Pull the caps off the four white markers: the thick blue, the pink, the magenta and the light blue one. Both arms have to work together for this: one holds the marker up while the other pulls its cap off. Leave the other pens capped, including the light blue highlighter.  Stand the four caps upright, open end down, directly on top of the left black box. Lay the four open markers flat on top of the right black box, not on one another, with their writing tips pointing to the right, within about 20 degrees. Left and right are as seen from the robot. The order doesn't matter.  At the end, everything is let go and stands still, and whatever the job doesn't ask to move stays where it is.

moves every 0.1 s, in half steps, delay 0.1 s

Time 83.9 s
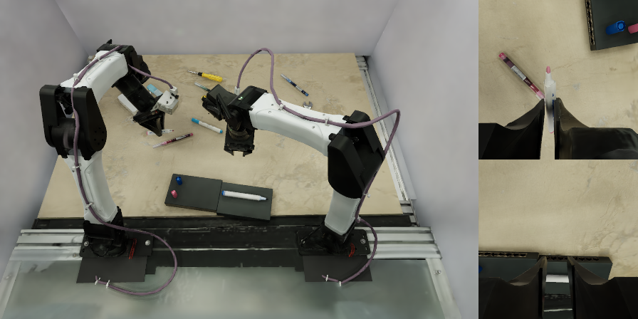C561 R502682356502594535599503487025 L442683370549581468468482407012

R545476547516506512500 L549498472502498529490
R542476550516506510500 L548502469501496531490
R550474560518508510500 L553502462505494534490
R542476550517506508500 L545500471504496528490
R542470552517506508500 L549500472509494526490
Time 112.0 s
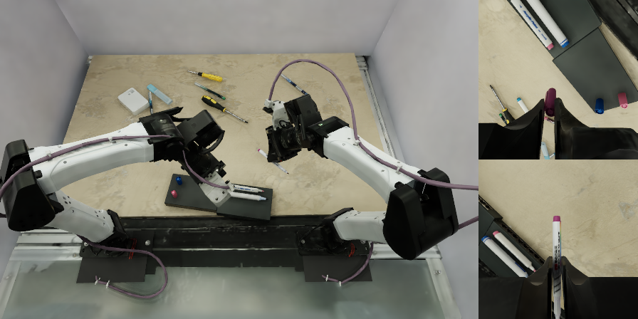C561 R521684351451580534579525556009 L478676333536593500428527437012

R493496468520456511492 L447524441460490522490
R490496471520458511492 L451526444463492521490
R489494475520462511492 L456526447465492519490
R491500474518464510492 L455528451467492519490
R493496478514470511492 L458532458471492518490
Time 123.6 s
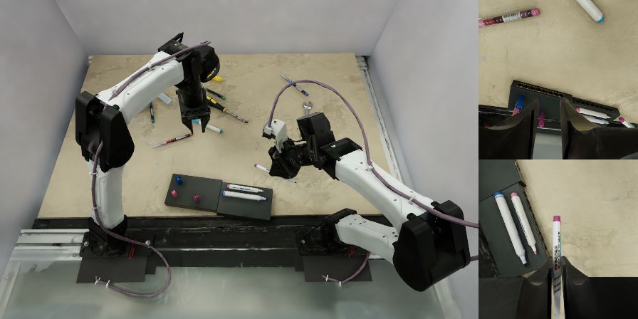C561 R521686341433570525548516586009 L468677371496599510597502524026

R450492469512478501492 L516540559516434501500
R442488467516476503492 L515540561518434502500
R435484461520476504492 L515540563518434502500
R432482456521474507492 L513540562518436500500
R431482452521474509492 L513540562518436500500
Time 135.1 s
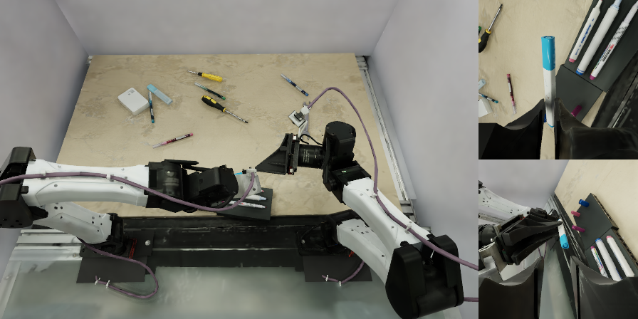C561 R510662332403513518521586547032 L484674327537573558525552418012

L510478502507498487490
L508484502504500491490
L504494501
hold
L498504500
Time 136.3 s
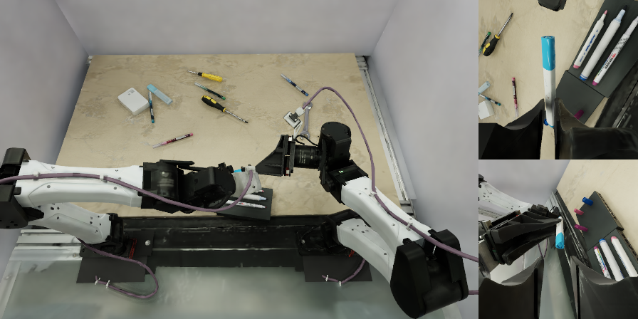C561 R505662330402513512518585549032 L485670327541568560529553420012

R461514512498510500500
R466514513498512500500
R475512513498512500500
R481514512496512499500
R487514512496512499500
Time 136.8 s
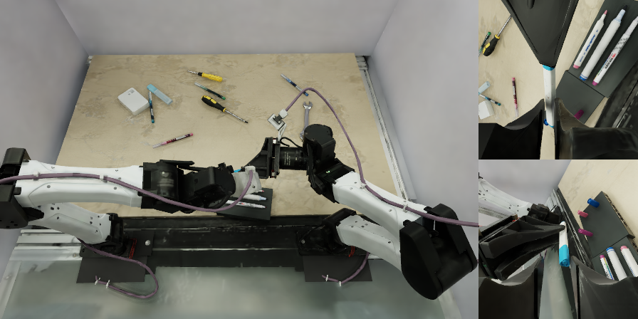C561 R498663329402514512518585550032 L485670327541568560528553420012

R492512508496510499500
R498512508496510499500
R501512506496508499500
R503512507494508499500
R503512505494506499500
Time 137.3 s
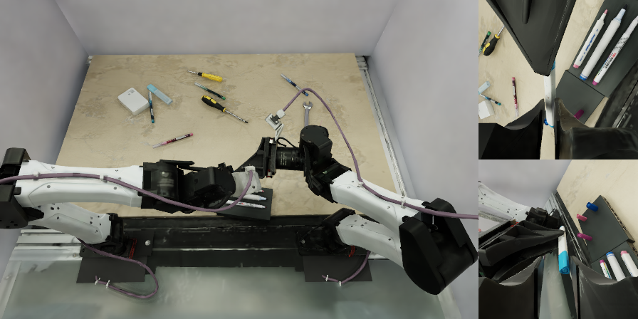C561 R496663330402514514519584550032 L485670327541569560528553420012

R503514503494506499500
R504514501494504499500
R504514501496504499467
R502510498496502499467
R502504500498500500480
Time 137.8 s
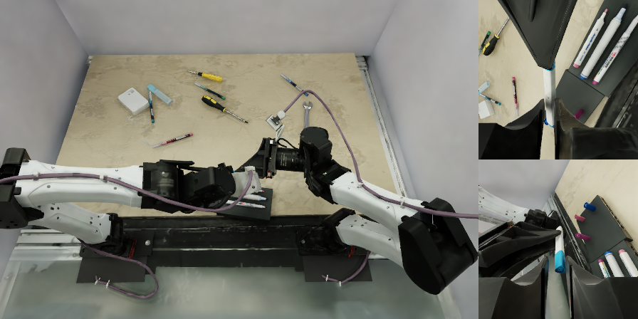C561 R497665331402514516521585548016 L485671327541569560528553420012

R500498498500498500489
R500498498502498500489
R500498498502498500489
R502498500 L494506501499498504490
R502496502502500500490 L485510501500498508490
R503494503 L475518501499498514490
R503492505503500503490 L463524500500498520490
R505488507505502503490 L451530500498496526490
R506486510505502503490 L441536499499496533490
R508484512507504504490 L429540499498496538490
R507482514507504504490 L416546498498496545490
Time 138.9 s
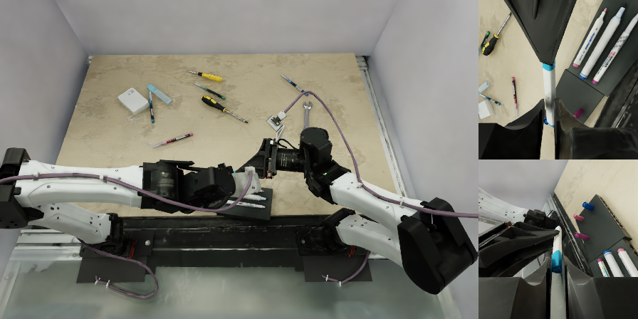C561 R497665331402514516521586547011 L485671327541569560528553420012

R509480516509506504490 L406550498497496551490
R508478518511506505490 L396554498498494555490
R506476511511504505490 L417544496496496544490
R503478507509502504490 L452520502499496524490
R503482505507502504490 L474508505501496513490
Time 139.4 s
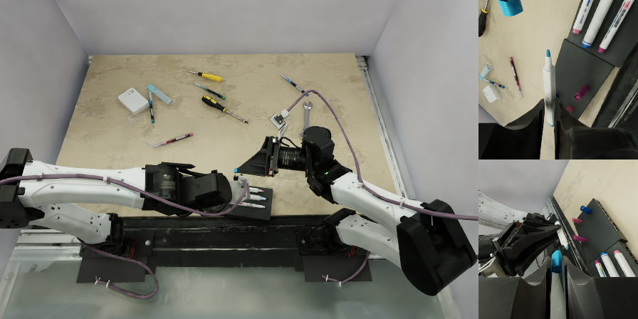C561 R498664332403514519521585548011 L473677326524577559516557419012

R501484504507502504490 L483506504502496509490
R505480513504502499490 L475510503501498506490
R509474523503504497490 L467514499
R490474539499504485490 L466516488493502505490
R467478546495504474490 L472508478487504501490
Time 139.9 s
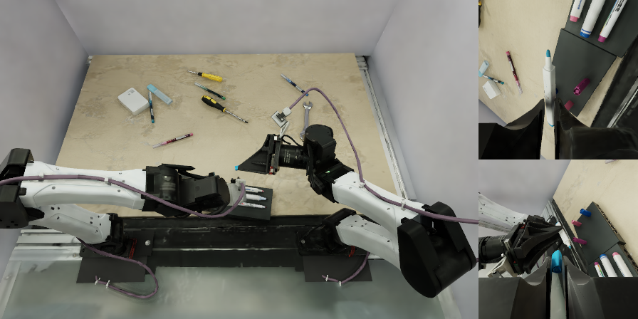C561 R499661335403514521522585549011 L469680325520579558513557419012

R446498550490504461490 L481506465480508498490
R436522548484508450490 L483512455476512499490
R439542538486508444490 L482518443471516502490
R444552531489508438490 L481518437467518503490
R455556521495506438490 L482516431464518504490
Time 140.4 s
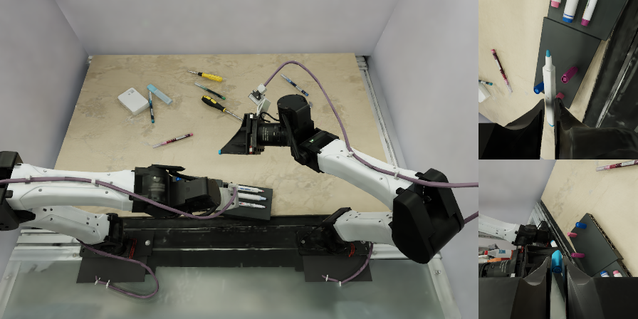C561 R485659344408535520540580545011 L467681319524585547509546412012

R460558514498504436490 L481514428462518504490
R470558506501502437490 L477514427462518504490
R475558501504500435490 L475512425460518504490
R483556494508496436490 L472508424460518504490
R488554489510494437490 L470508424460518506490
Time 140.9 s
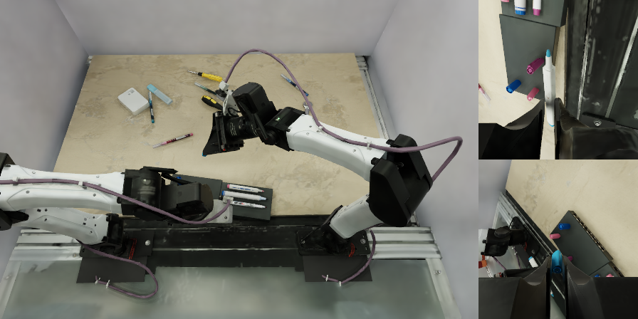C561 R474665345424562518562562547011 L464682308527593526498528404012

R495552485512490437490 L469506428464516506490
R500550484512488437490 L470506432466516507490
R504548480514486437490 L472504441470512508490
R509546479515486440490 L473504447472510506490
R516544475517484440490 L478502460478506506490
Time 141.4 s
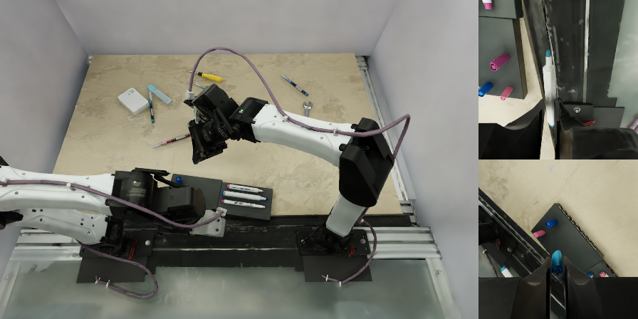C561 R467672342444581517573538557011 L460683298526596508490511401012

R520542476517482440490 L484500472485504503490
R521540478519482441490 L488500481489502502490
R523540480518482445490 L491502486491502502490
R530532486516486454490 L493502486494502501490
R532530493512492466490 L492502488494502501490
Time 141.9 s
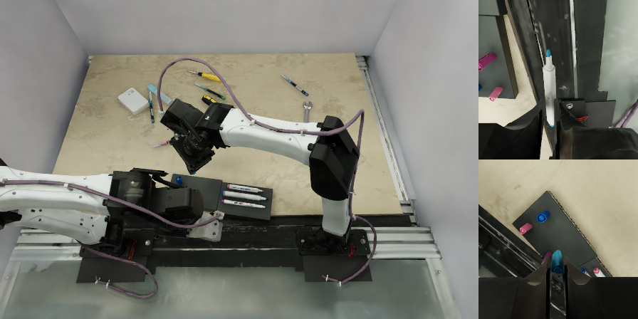C561 R465678337462591520572515567011 L459683296525597504488507401012

R533524499509496475490 L494500490
R526522502506498481490 L495500493
R523526499506496483490 L499500496
R522532494504496482490
R520536492504496482490
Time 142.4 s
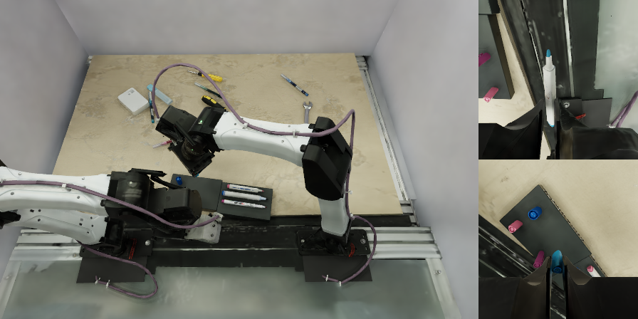C561 R467681337469592522572507569011 L458683295525597501487504401012

R518538494504496482490
R515532495503496484490
R515524497503498486490
R515520497505498489490
R515516497505498489490
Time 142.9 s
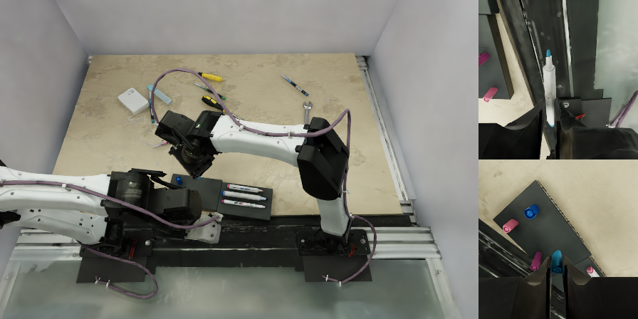C561 R467684337471593522571505570011 L458683295525597501487504401012

R515516497505498489490
R515514497502498490490
R515514497502498490490
R515514497500500492490
R511510498499500494490
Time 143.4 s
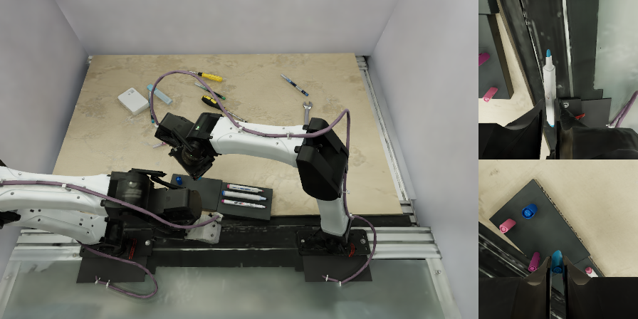C561 R468685337473593524571502571011 L458683295525597501487504401012

R509504498
R507500497
R507500497
R505498497
hold
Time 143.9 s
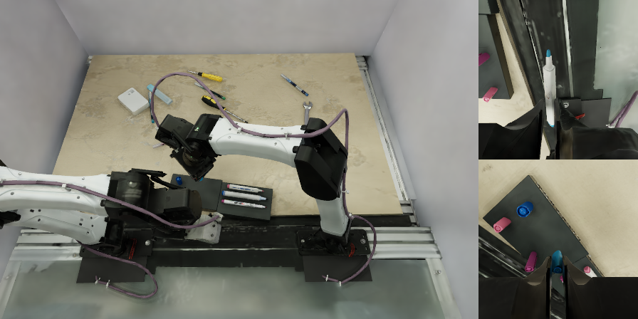C561 R469686337475594523571501571011 L458683295525597501487504401012

hold
hold
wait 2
R498516502
R496534501
R493544503
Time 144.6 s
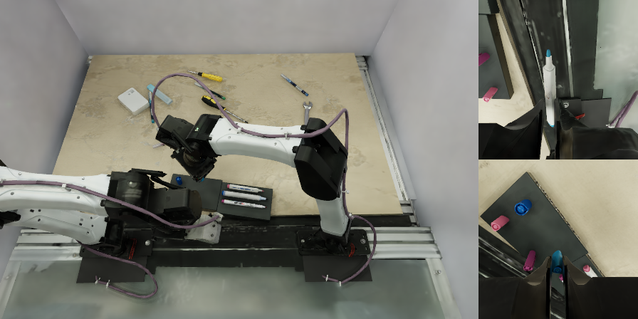C561 R470687336477595523571501571011 L458683295525597501487504401012

R484542507
R477536509505500507490
R475532511505500507490
R477524511505500507490
R477520509505500507490
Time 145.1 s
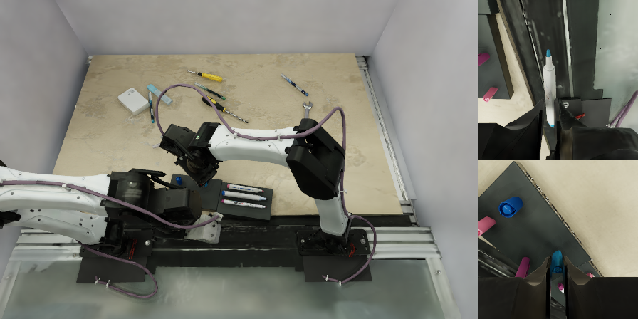C561 R471695336478595522571500571011 L458683295525597501487504401012

R482514508505500507490
R482512508503500507490
R482510508503500505490
R482508508503500505490
R484506507503500505490
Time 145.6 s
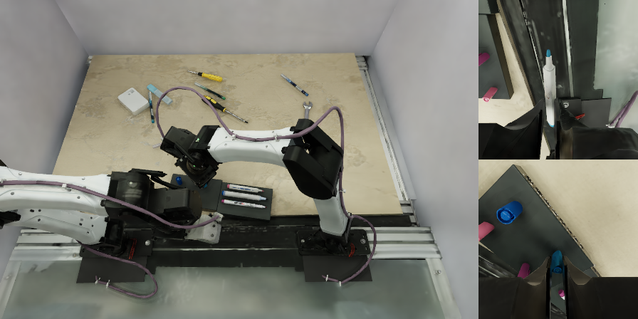C561 R470697336478595522571500571011 L458683295525597501487504401012

R484502507503500507490
R484500507505500507490
R484502507503500507490
R487500505503500505515
R491500504503500503515
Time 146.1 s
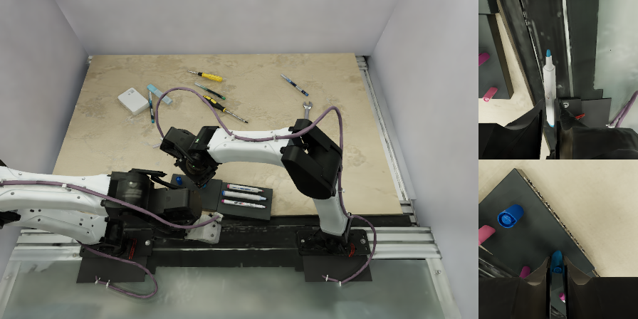C561 R469697336476594523571501571012 L458683295525597501487504401012

R495502503502500500513
hold
hold
hold
hold
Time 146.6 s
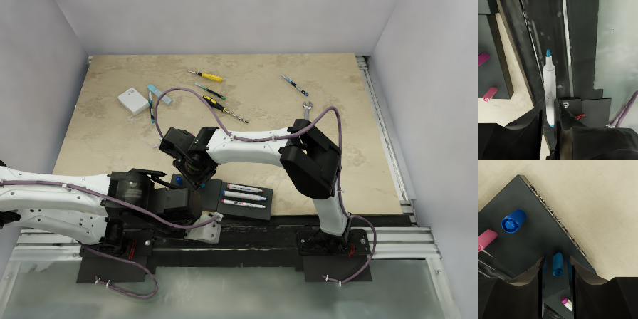C561 R468698337476594524571500571025 L458683295525597501487504401012

R500490500
R500482500
R500468500
R502454500
R500432500
R500418500
R511402506500500500525 L507496504
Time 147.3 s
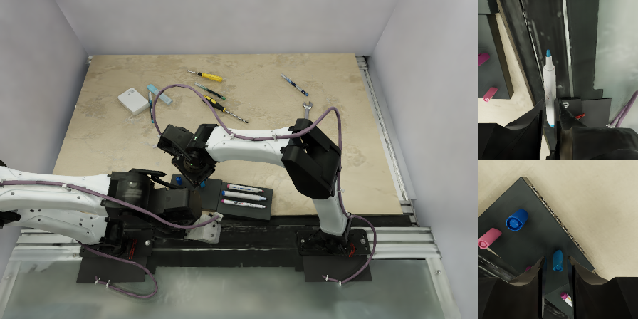C561 R468694337476594524571500571025 L458683295525597501487504401012

R524394511500500500525 L517494506
R532404511498500498518 L521492507
R550408523 L543482509
R565410541 L564470516499502494490
R577408552 L579466523497502493490
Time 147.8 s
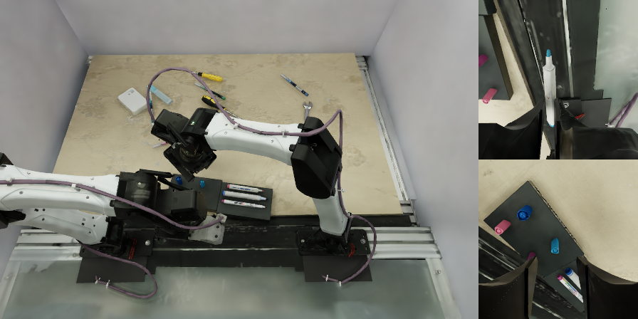C561 R470682341478595524570498571049 L461683295521598501487504401012

R561418538 L565472520497502493490
R557420531499498506500 L569478523497504493490
R558426525499496506500 L575480524497506493490
R565424531499496506500 L591478532495506493490
R556430525498496508500 L576480527495506493490
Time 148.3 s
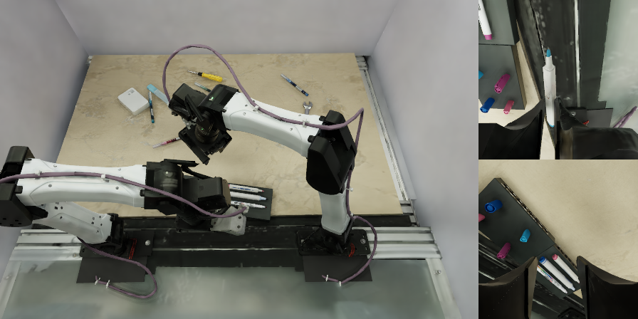C561 R480674350480595524571498570049 L474681300521598501488503401012

R549432521500496508500 L574486528496506491490
R543436511500496508500 L575490533496508491490
R543438509500496508500 L588494540495508493490
R536442506500496508500 L572494534495506493490
R526448504500498508500 L568504533495506493490
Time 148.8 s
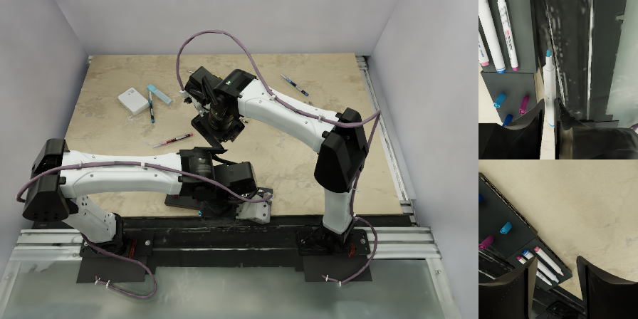C561 R488670355480595524571497570049 L488682307521598499488502401012

R513454495500498510500 L561508532496506491490
R508460492500498510500 L564510534496506491490
R508462492498498510500 L562510534498506491490
R510462492500500508500 L546502524498506491490
R508464493500500508500 L535502516498506491490
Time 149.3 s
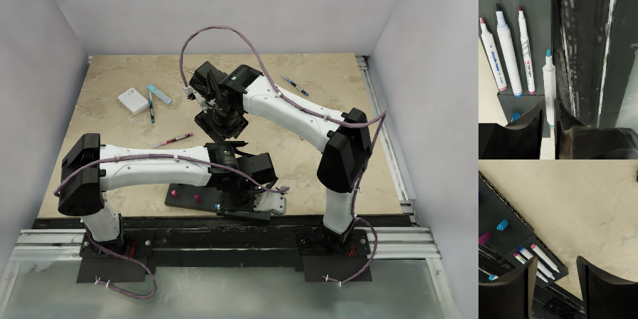C561 R489667355478595523570499571049 L497686312520598498487500401012

R505472497501500506500 L524506511498506491490
R500488498 L522510511498504491490
L518512510497504493490
R500510500 L514516509497504493490
R500510500 L509518506497504497490
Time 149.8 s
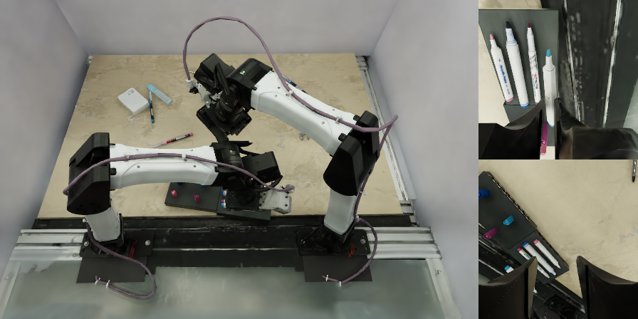C561 R490662354474594524570501571049 L500688313523597498486501401012

R500510502 L507522506
R500510502 L507522506
R500510502 L503516505
R500510502 L501510504
R500508502 L502504502
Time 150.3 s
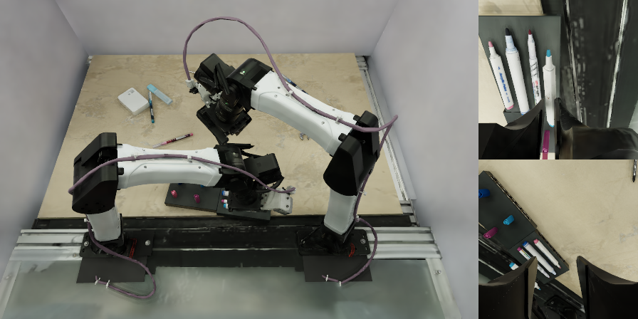C561 R490662354474594524570501571049 L501691314523597498486501401012

R500508502
R500508502
R500508502
R500508502
R500504502
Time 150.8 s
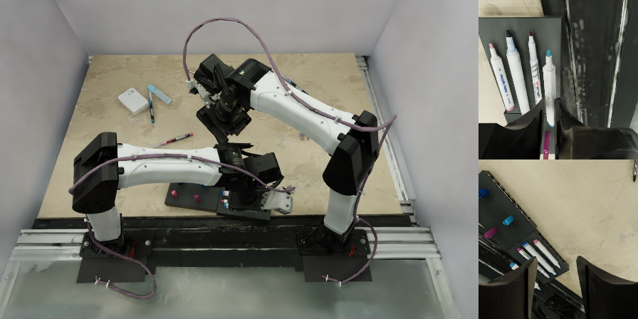C561 R490663354475594524570501571049 L501691314524597497485500401012

hold
hold
hold
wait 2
L498512502
L498524502
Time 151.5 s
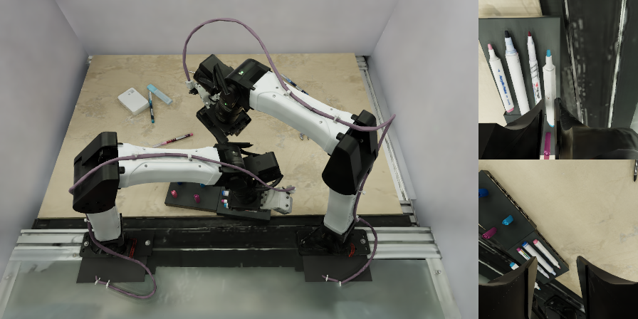C561 R490663354475594523570501571049 L501692314524597496484500401012

L500532502502498502490
L503530505502498502490
L507524506
L505518505
L503512505
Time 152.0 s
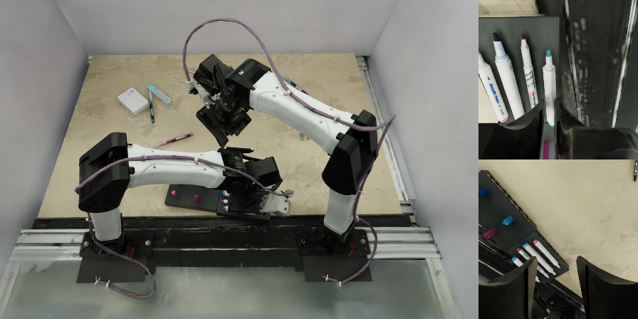C561 R490663354475594523570501571049 L500698314522597495484499401012

L503510505
L503506505
L503506505
L501504504
L501502504
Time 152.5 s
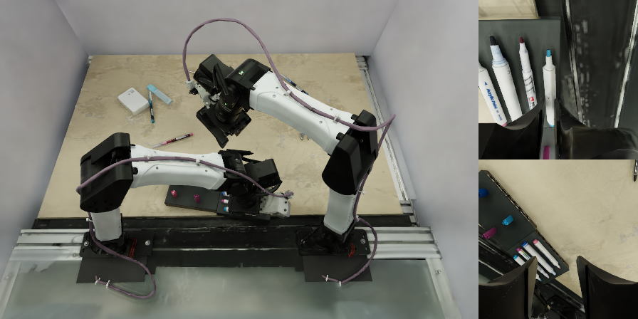C561 R490663354475594523570501571049 L501699314523597495484499401012

hold
hold
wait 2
L499500504502498502514
L499500504502498502505
hold
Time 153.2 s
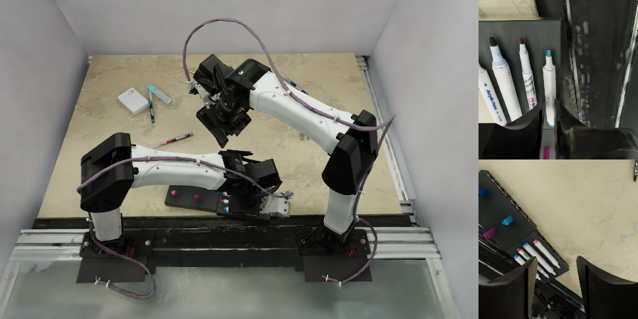C561 R490663354475594523570501571049 L500700314522597496484499401021

L502496502
L502494502
L502494500
L502494500
L502488500
L502482500
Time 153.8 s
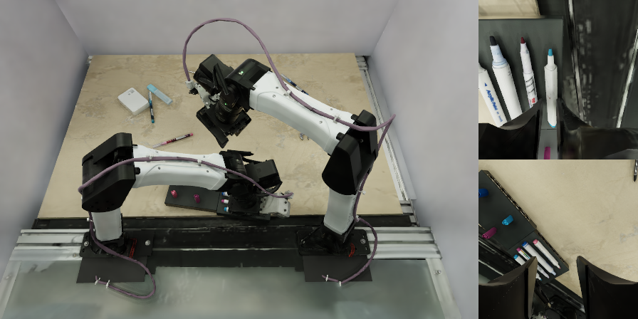C561 R490663354475594523570501571049 L500700314522598496485500401017

L500472500
L498466498
L498454498
L498444498
L494426501500500498533
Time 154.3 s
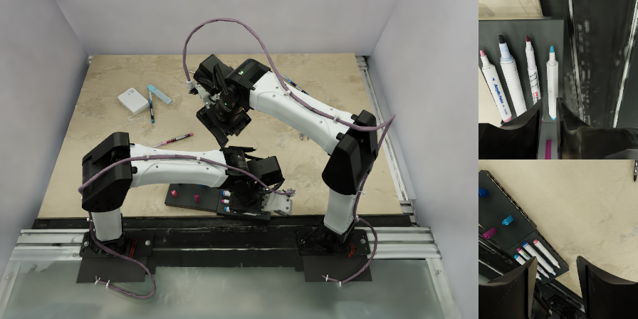C561 R490663354475594523570501571049 L501695315521598496485500401017

L488418499500500498533
L484422500500500498524
L481426502
L479434502
L479442502
